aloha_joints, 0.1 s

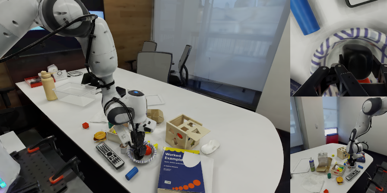R joints -14 51 -3 -120 13 171 -6, 498 -169 32, -1 0 -100, 40 92 0, 46. Camera 34 -595 659, 70 57 -43, 63 -78 -1
[-0.242, 0.899, -0.052, -2.093, 0.223, 2.992, -0.102, 0.52]

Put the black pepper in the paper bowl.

[-0.241, 0.893, -0.055, -2.094, 0.221, 2.987, -0.103, 0.06]
